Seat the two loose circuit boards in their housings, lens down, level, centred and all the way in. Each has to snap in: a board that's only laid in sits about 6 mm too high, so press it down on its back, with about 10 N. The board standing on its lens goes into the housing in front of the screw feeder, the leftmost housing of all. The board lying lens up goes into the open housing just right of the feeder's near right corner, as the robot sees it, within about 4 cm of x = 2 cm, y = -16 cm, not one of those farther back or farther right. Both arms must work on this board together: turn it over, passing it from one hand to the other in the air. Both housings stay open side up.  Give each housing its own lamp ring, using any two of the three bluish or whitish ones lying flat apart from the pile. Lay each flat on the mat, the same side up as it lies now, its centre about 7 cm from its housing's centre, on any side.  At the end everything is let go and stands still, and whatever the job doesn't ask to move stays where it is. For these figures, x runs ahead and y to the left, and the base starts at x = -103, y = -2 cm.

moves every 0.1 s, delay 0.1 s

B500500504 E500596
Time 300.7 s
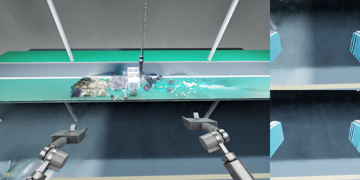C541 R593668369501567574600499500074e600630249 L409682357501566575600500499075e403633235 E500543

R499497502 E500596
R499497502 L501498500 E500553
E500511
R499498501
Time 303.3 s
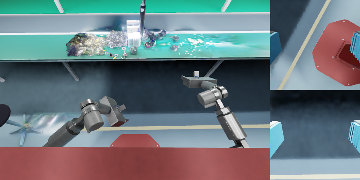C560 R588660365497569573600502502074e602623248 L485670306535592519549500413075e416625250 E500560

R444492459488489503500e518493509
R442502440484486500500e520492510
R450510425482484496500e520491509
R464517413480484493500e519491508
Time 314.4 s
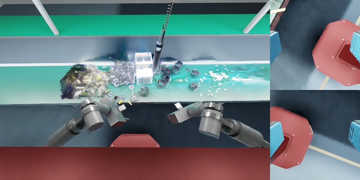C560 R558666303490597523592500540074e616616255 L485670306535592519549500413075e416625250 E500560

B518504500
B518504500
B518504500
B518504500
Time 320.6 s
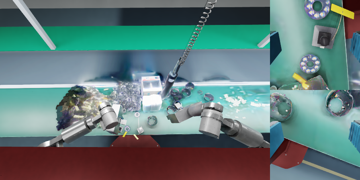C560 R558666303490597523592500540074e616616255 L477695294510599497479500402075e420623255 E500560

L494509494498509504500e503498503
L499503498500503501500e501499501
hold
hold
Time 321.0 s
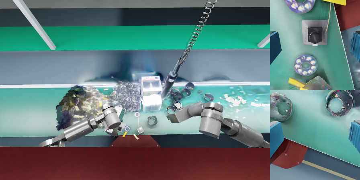C560 R558666303490597523592500540074e616616255 L475698292505600494468496406075e421623257 E500560

hold
hold
L500505500500500501463
L500511500500499501463
L500514500501499501484
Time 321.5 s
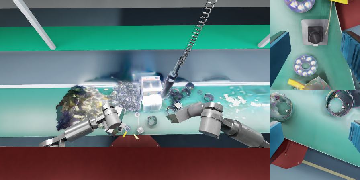C560 R558666303490597523592500540074e616616255 L475700292504600494468496405048e422623257 E500560

L500513500501500502495
L500512500e508500494
L501513499e507501493
L501508498500500500471
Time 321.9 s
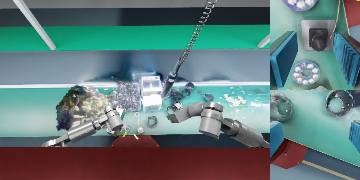C560 R558666303490597523592500540074e616616255 L475705292503600495468496405038e424623256 E500560

L501501500500500500472
L500500500500500500490
L500500500500500499492
L500500500500500500491
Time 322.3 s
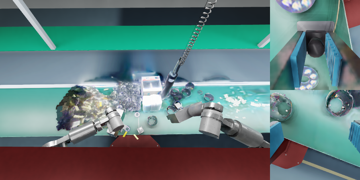C560 R558666303490597523592500540074e616616255 L475707292503600495468496405019e424623255 E500560

L500500500500500500491
L500477500
L500455500
L515451502496496494490
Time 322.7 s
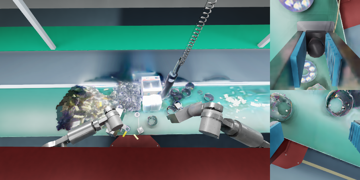C560 R558666303490597523592500540074e616616255 L475700292503600495468496405019e424623255 E500560

L528454504493493487490
L534454505492491485490
L533455505492491485490
L534455505492491485490e503491518
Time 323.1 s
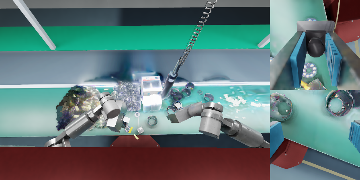C560 R558666303490597523592500540074e616616255 L486681293521597486477491403019e428621258 E500560

L534455505492491485490e499491521
L518474504496496491490
L504493501
hold
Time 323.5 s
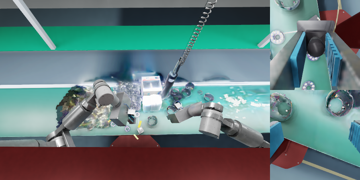C560 R558666303490597523592500540074e616616255 L497667295538591482485487402019e429618263 E500560

hold
hold
R495496498496502507481 L504495501497497496490
R490492497491505513481 L507491501495495491490
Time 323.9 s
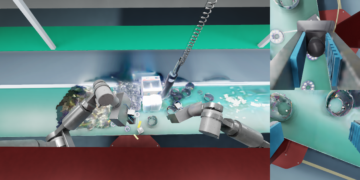C560 R557666303488597522592502539068e616616255 L497667295539590481485486402019e428619263 E500560

R489490498490506514493 L508490501495494489490e482503502
R488490498490506515500 L508490500495494489490e477503503
R488490497489506515500 L507490500495495489490
R488490497489506514500 L507490501495494489490
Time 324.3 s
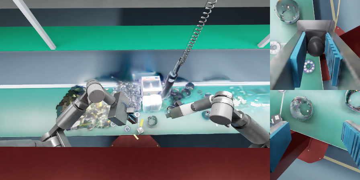C560 R553662302469595510592527529057e618616254 L500663295554581478490480402019e423620263 E500560

R488490497490506515500 L507490501495494489490
R488490497490506515500 L508490500495494489490e484503498
R489490497490506515500 L508490500495494489490e482502498
R489490498490506515500 L507490500495495490490
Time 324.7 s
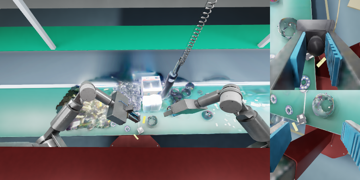C560 R547658301450586499585550515056e619616253 L504658295568570478495474404019e419622260 E500560

R488490497489506515500 L508489501494494489490
R488489497489506515500 L508490501494494489490
R488489497490506514500 L507490501495494489490e491503492
R488489498490506514500 L507489501495494489490e490503492
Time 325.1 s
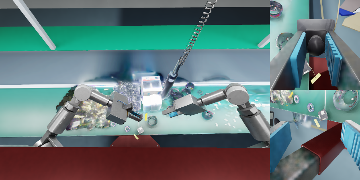C560 R543654299432573492573568499056e620617250 L507654295580556479499467406019e416623256 E500560

R488489498490506515500 L507490501495495490490
R489489497490506515500 L508490501495494489490
R489490497489506515500 L508489501494494489490
R488490498489506515500 L507490500494494489490
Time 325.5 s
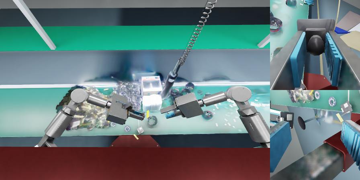C560 R538649298417555490556581482056e618619246 L511649296590541483501460408019e414625252 E500560

R488489498490506515500 L507489501495494489490e495502490
R488489497490506515500 L507490501495494489490e494502491
R489489497489506515500 L507490500495495490490
R489489498489506515500 L508489500494494490490
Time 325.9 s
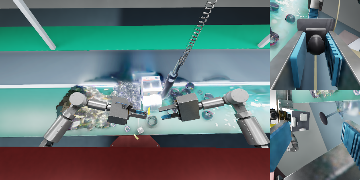C560 R533645297406533491534587464056e614621242 L514645296596524488501453412019e414626247 E500560

R489489498490506515500 L508489501494494489490
R488489498490506515500 L507490501494494489490
R488489498490506515500 L507489502495494489490e500501491
R489489498490506515500 L507489501495494489490e498501492
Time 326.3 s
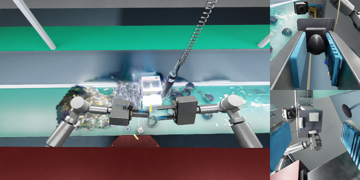C560 R528640297401511496511585449056e610624237 L517640297600508495501446416019e417626242 E500560

R494493499494503508500 L504494500497497494490
R498498499
hold
hold
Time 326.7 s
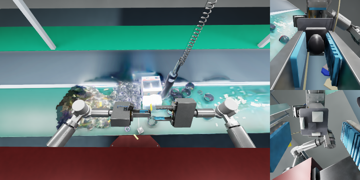C560 R526638296400500500500582443056e606625235 L518639296600501499500442418019e416627240 E500560

hold
R497500501
R495500501
R495500501
R495499501500500499500
R495499500
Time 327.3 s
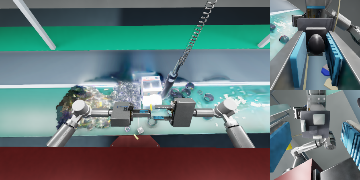C560 R525638297400501500500582443056e606625235 L518639296600501499500442418019e416627240 E500560

R496500500
R496500501
R495500501499500499500
R495499500
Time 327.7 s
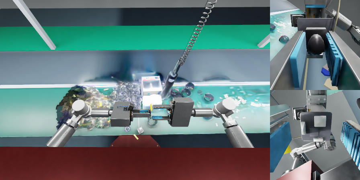C560 R523638297400501500501582443056e605625235 L518639296600501499500442418019e416627240 E500560

R496499500
R496500501e492501501
R495500501e492501502
R495499500500499499500
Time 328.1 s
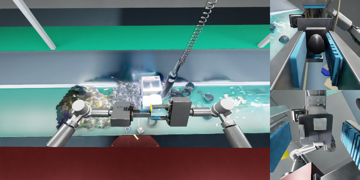C560 R521638297400502500502582442056e603625235 L518639296600501499500442418019e416627240 E500560

R496500500
R498500500500500500471
R499500500500500500471
R500499500500500500489
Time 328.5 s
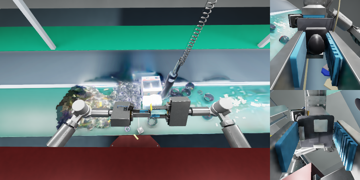C560 R520638297400503499503582442038e602625236 L518639296600501499500442418019e416627240 E500560

R500499500500500500491
R500500500500500500491
R500500500500500500491
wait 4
L500500500500500500540
L500500500500500500540
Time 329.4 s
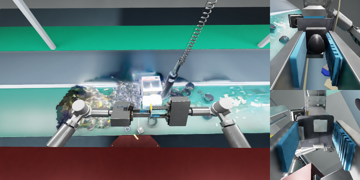C560 R520638297400503499503582442037e602625236 L518639297600501499500442418028e416627240 E500560

L500500500500500500521
hold
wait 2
L484486500
L469473500
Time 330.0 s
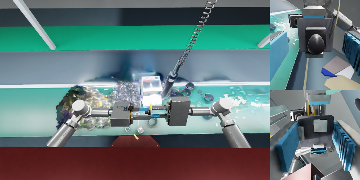C560 R520638297400503499503582442037e602625236 L517637297600500499500443418058e415627239 E500560

L463471500
L463472499
L463471500
L463470500
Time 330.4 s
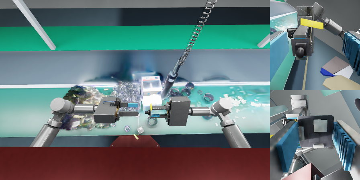C560 R520638297400503499503582442037e602625236 L502625297600500499500443418058e405627238 E500560

L463470500
L463470500
L479483500
L495497500
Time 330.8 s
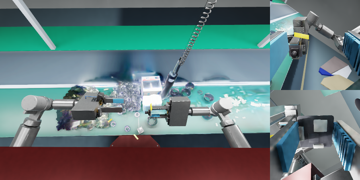C560 R520638297400503499503582442037e602625236 L488612297600500499500443418058e395625237 E500560

hold
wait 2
R499503499500499498490e500500502
R496514495501496494490e500499506
R494528491502492487490e500498512
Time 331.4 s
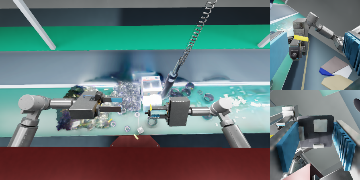C560 R519639297400506498506582442037e602625237 L487612297600500500500443418058e394625238 E500560

R496542489502489481490e500497518
R502552489503487475490e500496522
R512559492505486470490e499494525
R524562500507486467490e499493528
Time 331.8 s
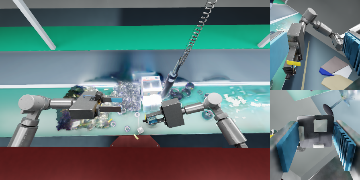C560 R519658292408536482540576449037e602624244 L487612297600500500500443418058e394625238 E500560

R536560510509487465490e499491529
R548554521511489463490e499490529
R557544531513491463490e499489528
R561532540514493464490e498488527
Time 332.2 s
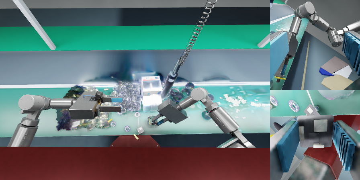C560 R535683298444579477582549469037e601620256 L487612297600500500500443418058e394625238 E500560

R561519545514494467490e498488525
R556507546514495472500e498489521
R546498542513497477500e499491516
R534494533511499483500e499493512
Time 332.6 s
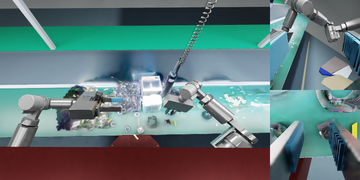C560 R560690316487599492598512482027e601616265 L487612297600500500500443418058e394625238 E500560

R500500500500500500500
R500500500500500500500
R507498507502500496500
R504498505
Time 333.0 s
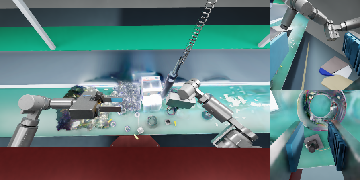C560 R565689320496600497598504482027e601615267 L487612297600500500500443418058e394625238 E500560

hold
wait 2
R500499501501500500500e502500498
R500495502504498499500e505500498
R500489504507496497500e508500498
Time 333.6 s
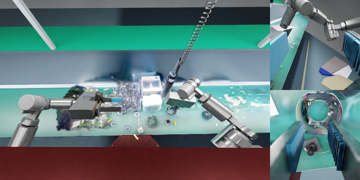C560 R565688321497600499599503483027e601614268 L487612297600500500500443418058e394625238 E500560

R500485505509494495500e509499498
R496481503511493495500e511499498
R493479499512492496500e514498497
R490479493512490497500e515498496
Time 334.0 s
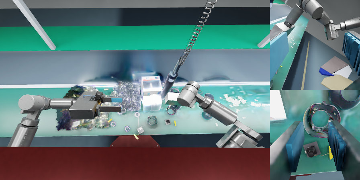C560 R563681323502599514600499492027e605614267 L487612297600500500500443418058e394625238 E500560

R487479486511489498500e515498495
R485480479510489499500e515498495
R484481474509490500500e514498495
R484483471507490502500e513498495
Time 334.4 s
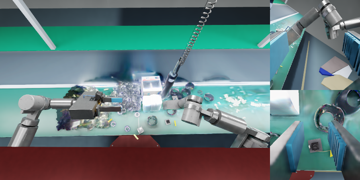C560 R557672316501596530600496507027e611613265 L487612297600500500500443418058e394625238 E500560

R486486471505491503500e512498495
R489489473504493503500e510498496
R493492478502495502500e507498497
R496495487501497501500e504499499
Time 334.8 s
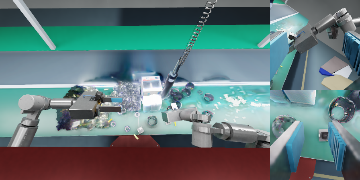C560 R551667305494593536598499519027e615613263 L487612297600500500500443418058e394625238 E500560

R499497495e502499500
R500499499
hold
hold
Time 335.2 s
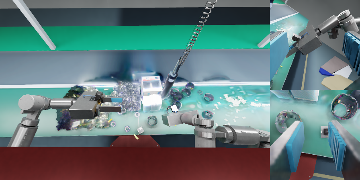C560 R551666302493593537598500520027e617612263 L487612297600500500500443418058e394625238 E500560

hold
B501496500
B501491500
B501486500
B501483500
B501482500
B501482500
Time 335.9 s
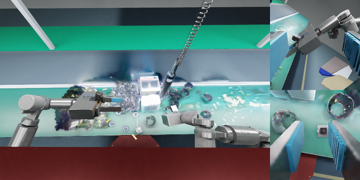C560 R551666302493593537598500520027e616612263 L487612297600500500500443418058e394625238 E500560

B501482500
B500482500
B500482500
B500481500
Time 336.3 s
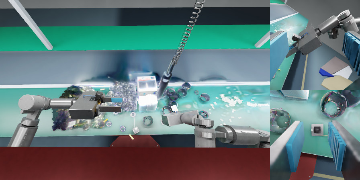C560 R551666302493593537598500520027e616612263 L487612297600500500500443418058e394625238 E500560

B500481500
B500481500
B500482500
B500482500
